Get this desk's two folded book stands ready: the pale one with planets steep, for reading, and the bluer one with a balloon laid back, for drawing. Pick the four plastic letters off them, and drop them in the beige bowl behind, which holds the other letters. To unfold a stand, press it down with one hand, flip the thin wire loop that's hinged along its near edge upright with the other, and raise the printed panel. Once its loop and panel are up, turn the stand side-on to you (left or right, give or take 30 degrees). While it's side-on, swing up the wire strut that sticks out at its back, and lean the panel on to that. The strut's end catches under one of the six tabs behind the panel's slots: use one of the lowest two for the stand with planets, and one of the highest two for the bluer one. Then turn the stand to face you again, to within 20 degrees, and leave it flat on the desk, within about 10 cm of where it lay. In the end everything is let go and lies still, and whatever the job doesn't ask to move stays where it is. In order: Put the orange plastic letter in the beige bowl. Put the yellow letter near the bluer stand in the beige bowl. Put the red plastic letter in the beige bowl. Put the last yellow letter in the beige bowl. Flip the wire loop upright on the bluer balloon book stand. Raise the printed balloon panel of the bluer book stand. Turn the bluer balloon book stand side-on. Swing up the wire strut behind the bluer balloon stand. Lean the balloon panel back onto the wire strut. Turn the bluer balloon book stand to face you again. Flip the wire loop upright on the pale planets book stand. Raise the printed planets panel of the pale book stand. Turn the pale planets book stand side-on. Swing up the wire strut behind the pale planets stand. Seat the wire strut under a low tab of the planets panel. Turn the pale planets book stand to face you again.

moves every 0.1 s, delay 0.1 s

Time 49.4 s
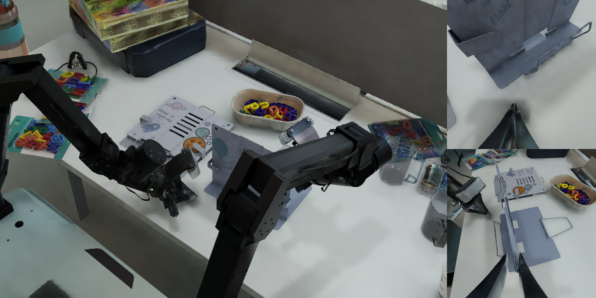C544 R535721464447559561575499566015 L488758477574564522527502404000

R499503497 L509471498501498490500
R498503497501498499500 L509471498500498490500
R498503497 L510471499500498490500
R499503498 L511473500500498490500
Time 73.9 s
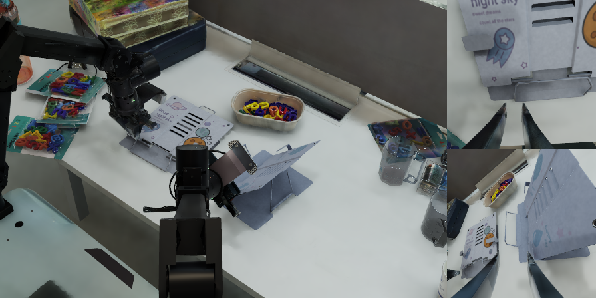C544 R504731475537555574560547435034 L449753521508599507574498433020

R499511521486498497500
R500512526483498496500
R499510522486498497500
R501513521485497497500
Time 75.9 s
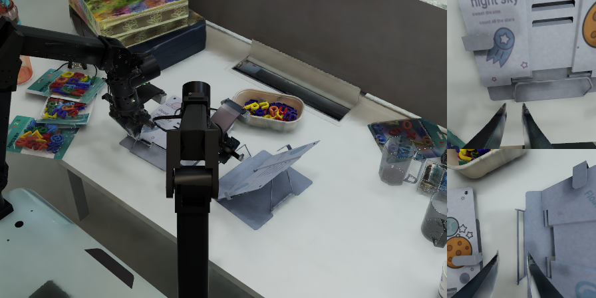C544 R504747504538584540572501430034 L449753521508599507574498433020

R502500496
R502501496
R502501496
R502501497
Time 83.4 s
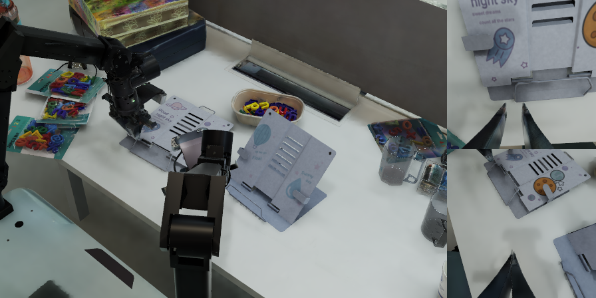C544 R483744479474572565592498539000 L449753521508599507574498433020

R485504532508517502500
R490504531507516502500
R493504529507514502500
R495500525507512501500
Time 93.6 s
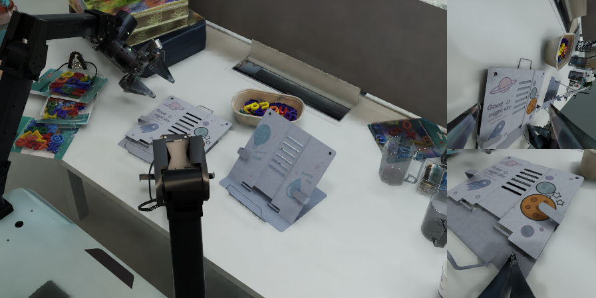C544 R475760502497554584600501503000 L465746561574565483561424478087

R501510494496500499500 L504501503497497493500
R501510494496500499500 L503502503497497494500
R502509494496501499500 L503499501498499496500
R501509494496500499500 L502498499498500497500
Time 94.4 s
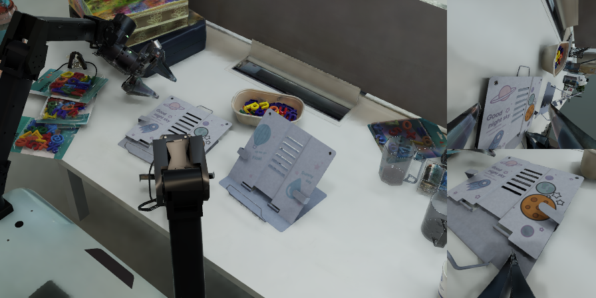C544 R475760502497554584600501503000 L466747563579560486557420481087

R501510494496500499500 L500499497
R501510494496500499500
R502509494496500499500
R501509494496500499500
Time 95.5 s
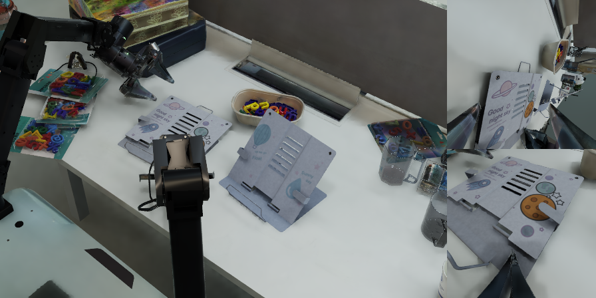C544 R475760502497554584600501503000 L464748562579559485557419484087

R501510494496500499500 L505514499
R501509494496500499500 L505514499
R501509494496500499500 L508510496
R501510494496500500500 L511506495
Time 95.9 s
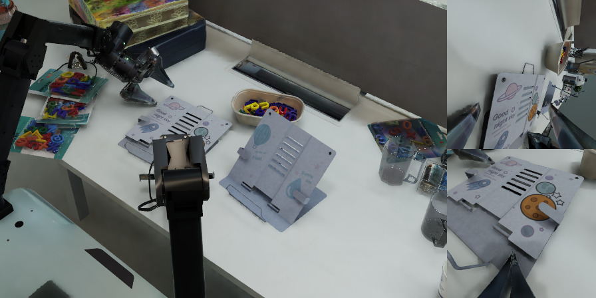C544 R475760502497554584600501503000 L465752561580558486556419483087

R501509494496500500500 L515502492
R501509494496500499500 L516500491
R501510494496500499500 L510492492507504499500
R501509494496500499500 L503485493513510497500
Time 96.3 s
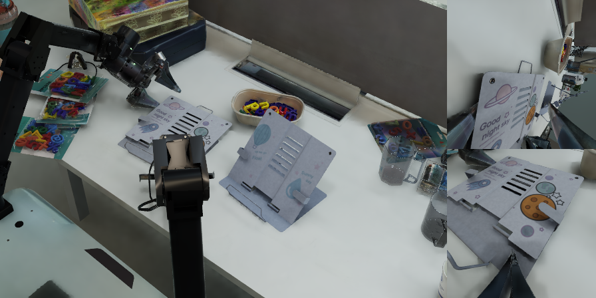C544 R475760502497554584600501503000 L470752558579559485556419481087

R501509494496500500500 L499476490516515494500
R501510494496500500500 L498470488517517493500
R501510494496500500500 L498468486517517492500
R501509494496500499500 L497468484517518491500
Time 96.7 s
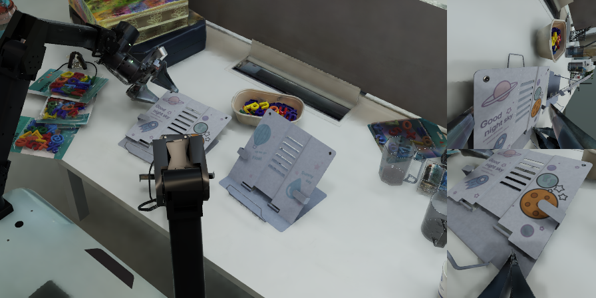C544 R475760502497554584600501503000 L468745553579558482547423458088

R501509494496500499500 L495468483517518491500
R501510494496500499500 L494469482517518491500
R501510494496500500500 L492471481517518491500
R501509494496500500500 L490473480517518491500
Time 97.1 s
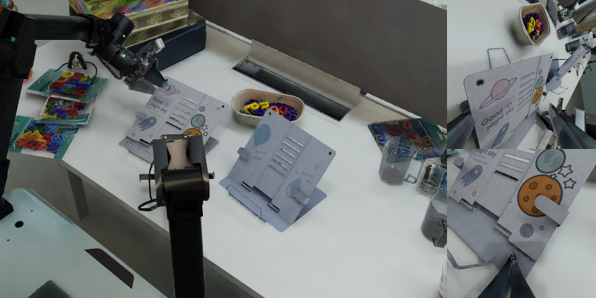C544 R475760502497554584600501503000 L466737548579557478533429437088

R501509494496500500500 L488476480516518491494
R501510494496500499500 L487478481516518491494
R501510494496500499500 L487481482516518491484
R501509494496500499500 L487482483517518491487
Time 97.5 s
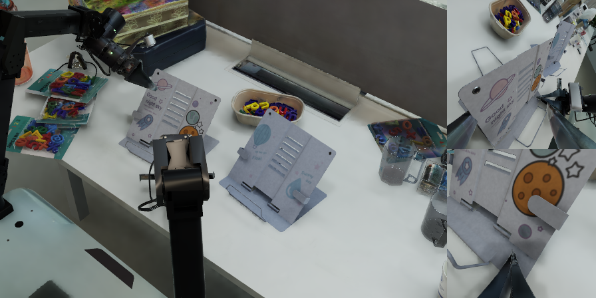C544 R475760502497554584600501503000 L459730541578556472511444418078

R501509494496500500500 L487483484516518491481
R501510494496500500500 L487484484516518491487
R501510494496500499500 L486485483515518491480
R501509494496500499500 L487485483516518491486
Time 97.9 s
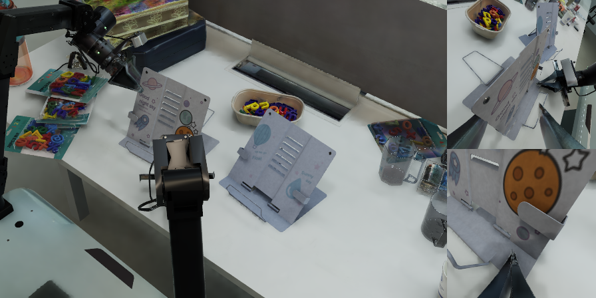C544 R475760502497554584600501503000 L453726536576556467489461409054

R501509494496500500500 L486486483516518491481
R501510494496500500500 L485488483516518492487
R498497488496500499500 L484491483515517493481
R496486483496500499500 L485494484514516494487
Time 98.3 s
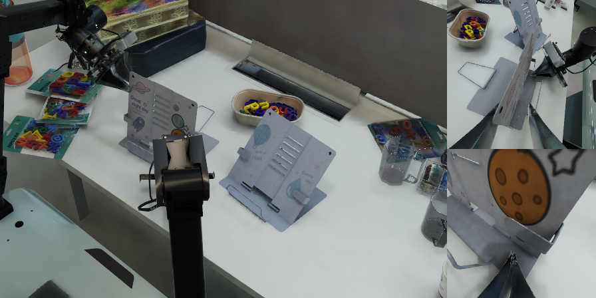C544 R475760501497555584600501503000 L448722530574556462466482408030

R496486485497500499500 L489497488510511496493
R495482490 L493499492508508497491
R494478493504501501500 L495501495506506498492
R493474495506501501500 L496501496506506499495
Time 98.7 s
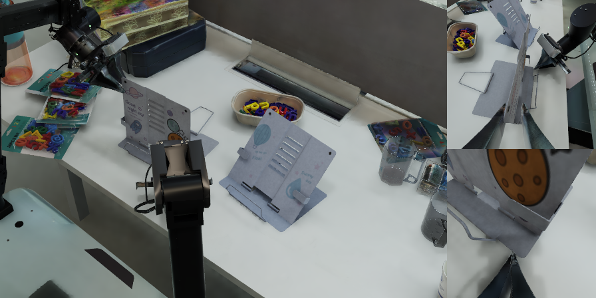C544 R474761493498563578600499504000 L445721527573556460456494410018

R496473504508501502500 L496501497503504500500
R497472506509502502500 L496501498503503500500
R497473506508502502500 L497501498503502500500
R496473506509501501500 L497501498503503500500
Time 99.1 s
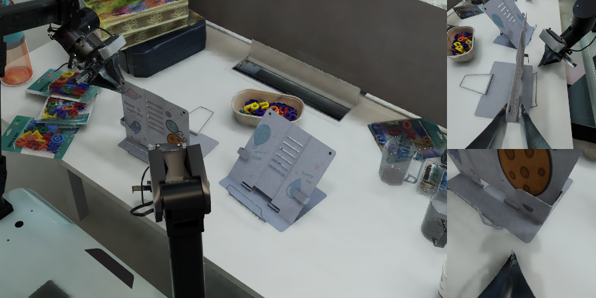C544 R472758489498564577600499504000 L444721526572556460452499412015

R496473506509501501500 L497501498503503500500
R496473506509501501500 L497501498503503500500
R496472507509501502500 L497501498503502500500
R497474507509501502500 L497501498502502501500
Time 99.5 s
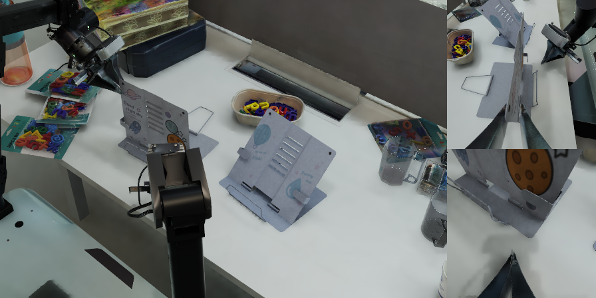C544 R471757487498564577600499504000 L443721526572556459449503414015

R498476509509502502500 L498501499
R498477511509502502500 L498501499
R498478512509501502500 L498501499
R499478512509501502500 L498501499
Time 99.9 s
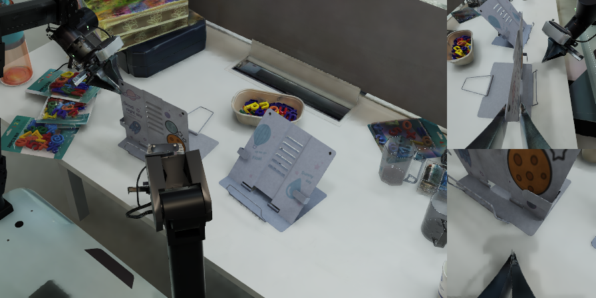C544 R471756486498564577600499504000 L443721526572557459448504414015

R499478512509501502500
R499482510507501501500
R499488507504501501500
R499493503
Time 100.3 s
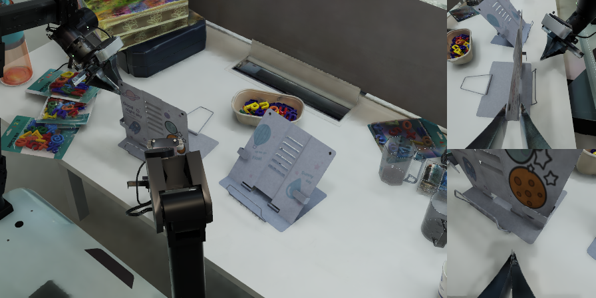C544 R471752488498559581600500503000 L443721526571558459448503415015

R499497501
hold
hold
hold
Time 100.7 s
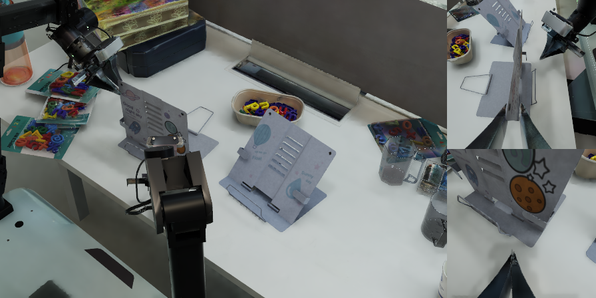C544 R470751489498558581600500503000 L443721526571558459448503415015

R498495495501502500540 L502503500499500500485
R496491489502504499540 L503506499499501501485
R498487480502505499529 L504505494499495501500
R504487474501505499509 L502505490499489501500
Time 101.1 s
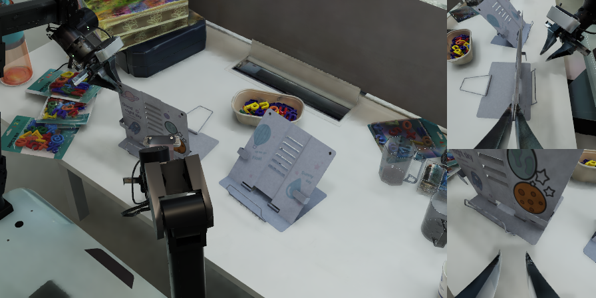C544 R469748486500556583600500500034 L443721525572557460449504414005

R511488472501506500500 L502505486498483502500
R515490471500506500500 L503505485498479503497
R518492472500506499500 L505505485498477503497
R520493473500505499500 L507505487498476503497
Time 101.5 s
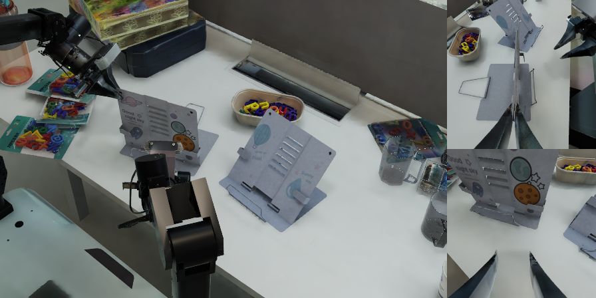C544 R473741475506553585600500493038 L445721517579556476468504405004

R522496474500505499500 L508505490498475503497
R523496474501505499500 L508505490498474502497
R524497475501506499500 L509505492498474502497
R525497476500506499500 L510504493498473502497
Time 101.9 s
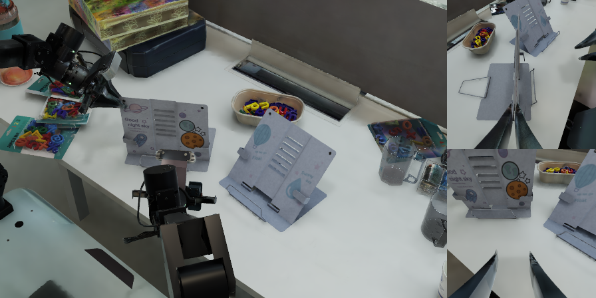C544 R481737466512550586599500486038 L448721511582557498494504400004

R526498476500505499500 L511505494498473502497
R526499476500505499500 L511505494497473501497
R524500477499504499500 L511505495497473501497
R523500477499504499500 L511505496498473501497
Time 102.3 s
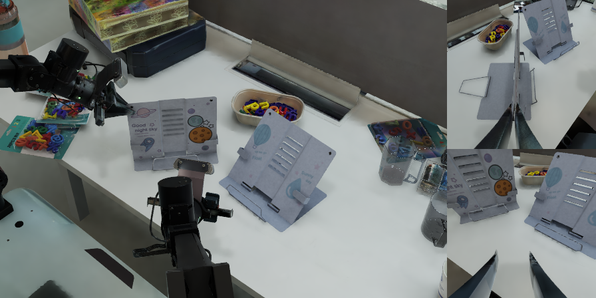C544 R491734457519547586598501478038 L454721507579558520522504402004

R524501477499504499500 L512505497498474501497
R524501477499503499500 L512505498499474501497
R514503486 L506505501498481500497
R511504488498501499500 L505506502499483500497
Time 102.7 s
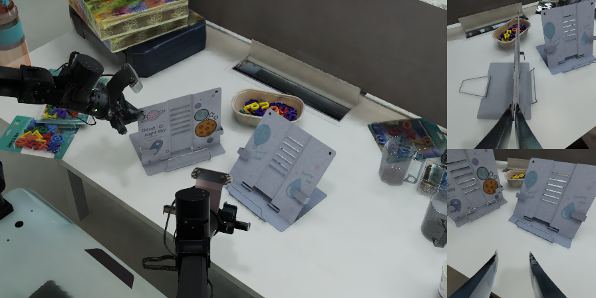C544 R499732451524544586596501472038 L459721504573558537543504410004

R512504487499501499500 L507506501499483501497
R515503486499502499500 L507506500499484501497
R508504492 L502506500498489501497
R505504494498500500500 L503506500498488501497
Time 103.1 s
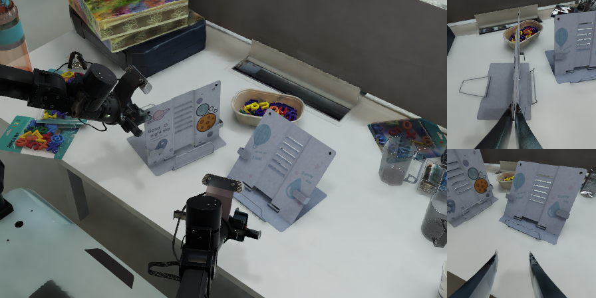C544 R505731446528543586595501469038 L463721504566557549557504418004

R506504493499501500500 L506506499499487501497
R507504493 L506506500499487501497
R506505494498501500500 L504506500499488501497
R502504496 L504506500499489501497
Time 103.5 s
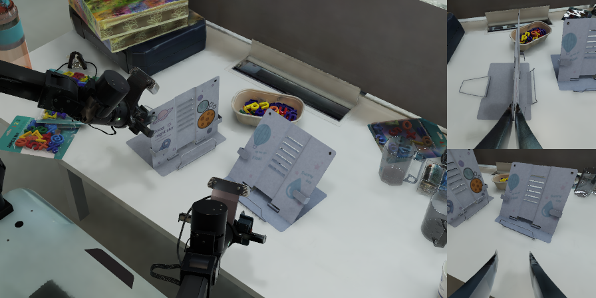C544 R508731444530542586594501466038 L466721504559558557567504426004

R499505498 L504506501499489501497
R498505499 L504506501499489501497
R498504500 L502506500499491501497
R499504500 L500506500499495501521
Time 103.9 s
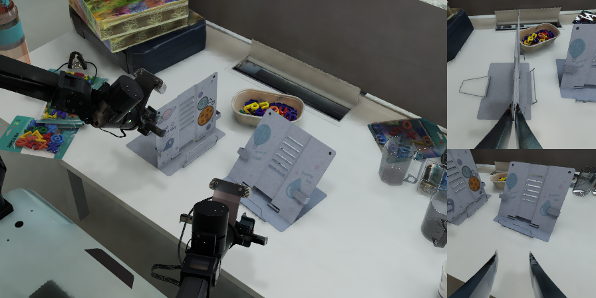C544 R508731444530543585594501466038 L469721504551558564576504435004

R499504500 L498506500499497501521
R499503500 L499505500499499500515
R499502500
L501498501
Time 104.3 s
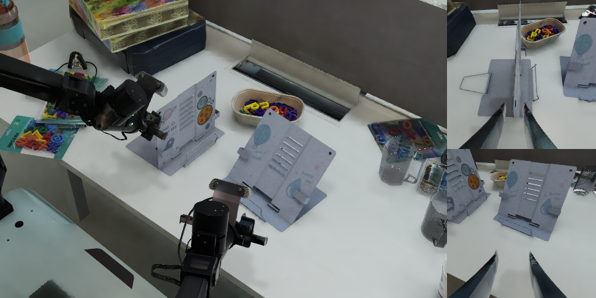C544 R508732444530544585594501466038 L468724504549560564577505436024

L502497501
L501498501
hold
hold
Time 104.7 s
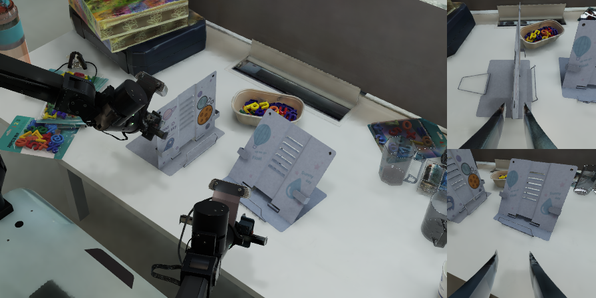C544 R508732444530544585594501467038 L468723504549559564577504436024

hold
hold
L490497490
L480496478
L483497480
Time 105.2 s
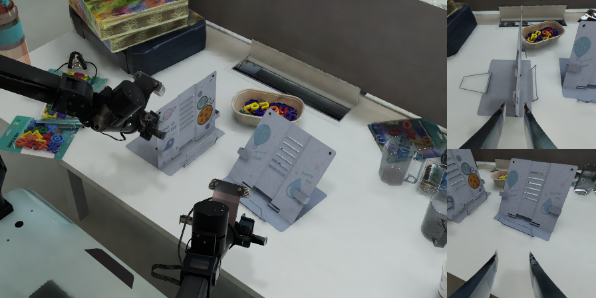C544 R508732444530544585594501467038 L466722502550558564578503437024

L480503501498499503492
L474506519496499505492
L470506525494501506495
L482505512496503504500
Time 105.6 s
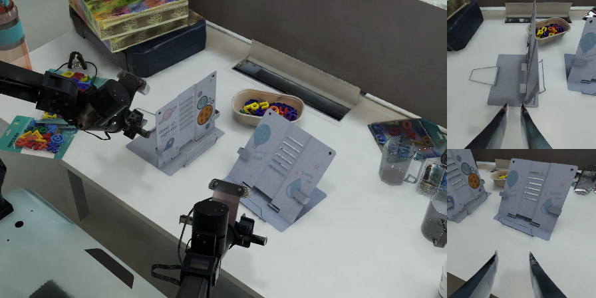C544 R508732444530544585594501467038 L456722505547562563579503439016

L486509513496503505500
L484512520494503505500
L480512528494502505500
L489508515496503504500
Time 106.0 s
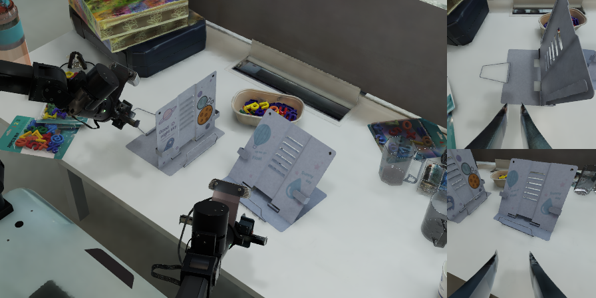C544 R508732444530544585594501467038 L449725514544567560579503439016

L493509516495504504500
L491512523494504504500
L488515530494503505500
L496509517496504503500
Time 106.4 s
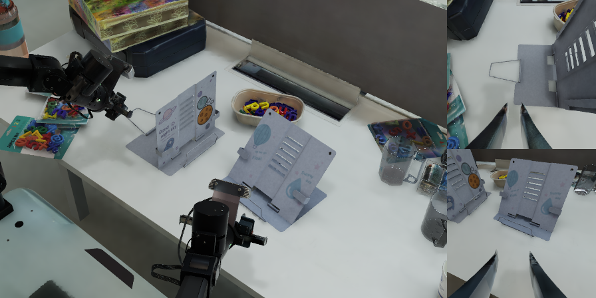C544 R508732444530544585594501467038 L444730523540573555579503439016

L499509518496504502500
L499512524495504502500
L496516532494503504500
L500510519496503502500
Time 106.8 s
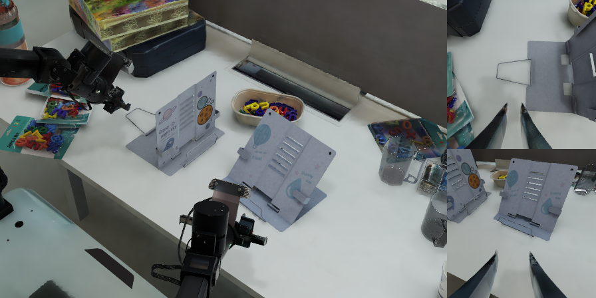C544 R508732444530544585594501467038 L442734531538577551578503438016

L502511518496503502500
L502515523494503502500
L500520531493503503500
L501512518496503502500
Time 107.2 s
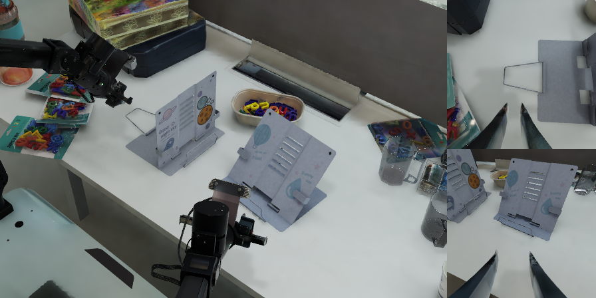C544 R508732444530544585594501467038 L441739541535582546578502438016

L503514515496503502500
L505517518495503502500
L503520519495502502500
L503516515496502502500
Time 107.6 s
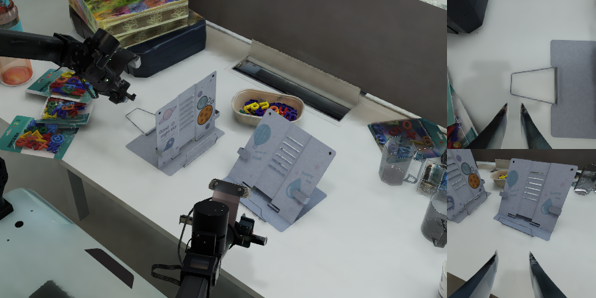C544 R508732444530544585594501467038 L440747550531586541578502437016

L504509510497503501500
L504509506496503501500
L503511503496502501500
L503512501496502501500
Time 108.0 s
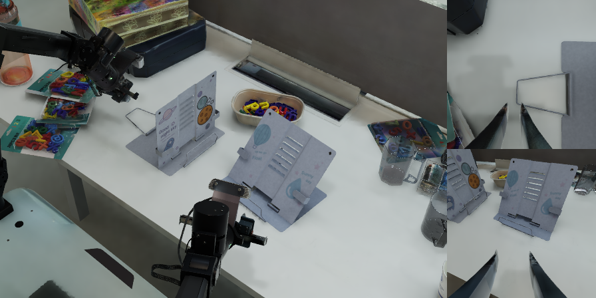C544 R508732444530544585594501467038 L441750554530587538577501436016

L502510500496502501500
L502508501496502501500
L502508500496502501500
L502509500496502501500
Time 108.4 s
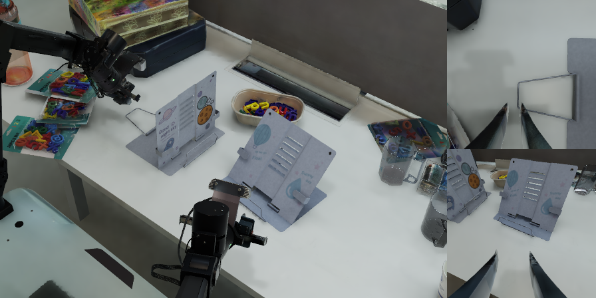C544 R508732444530544585594501467038 L441753555528589536577501436016

L503507500497502500500
L502504499497502500500
L502502498
L502502497
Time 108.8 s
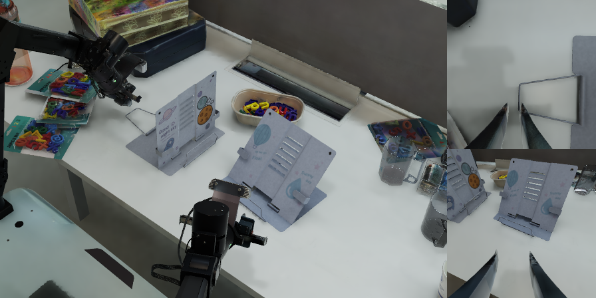C544 R508732444530544585594501467038 L441755556528590534577501436016

L502502496
L502502496
L502502496
L502501498
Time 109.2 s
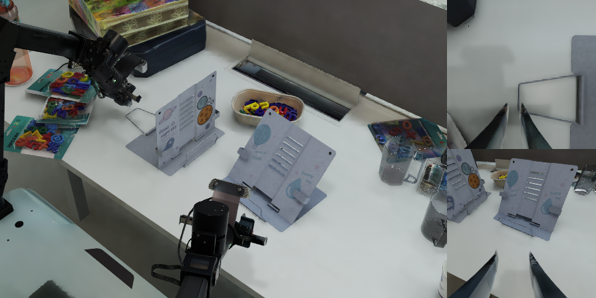C544 R508732444530544585594501467038 L441755555528590533576500436016

hold
hold
hold
hold
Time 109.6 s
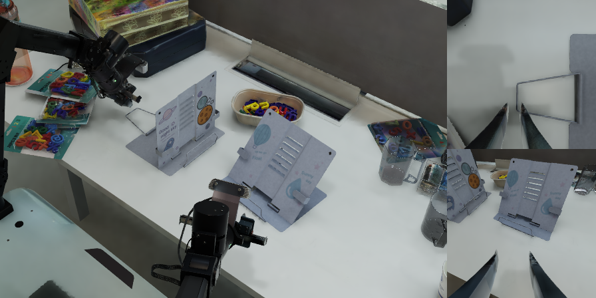C544 R508732444530544585594501467038 L441755555528590532576499435016

L501509500495500505500
L502519500490499509500
L499522499489499510500
L497518497491499508500
L497511498496499504500
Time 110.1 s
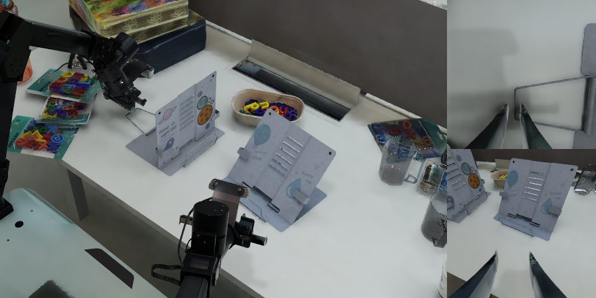C544 R508732444530544585594501467038 L442762555520596521576499435016

L498508499
L498507499499499501495
L498506499500499501495
L497506499500499502495
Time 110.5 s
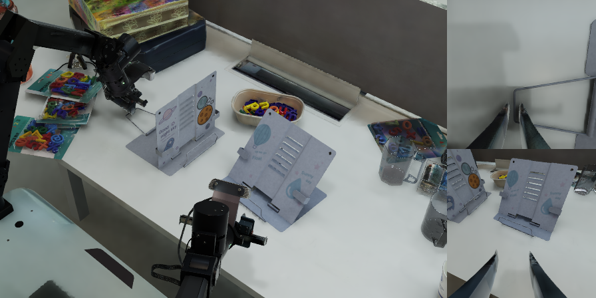C544 R508732444530544585594501467038 L443762556520596521576498435014

L497506499499499502495
L496506499499499502495
L496506499499499502495
L496506499500499502495
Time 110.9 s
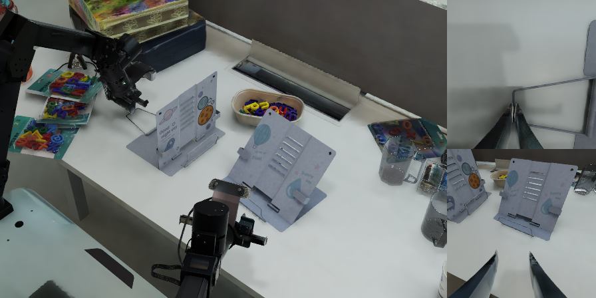C544 R508732444530544585594501467038 L444762555520596520575498434002

L495505500
L495505500
L495505500
L496496501500499502508
L496488501
L498478499
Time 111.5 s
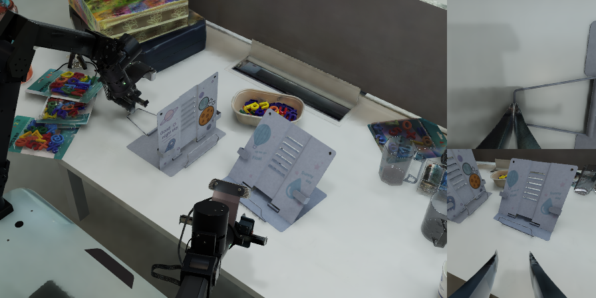C544 R508732444530544585594501467038 L443762555520596520576498435002

L501468498
L507461495
L510459493
L508472494
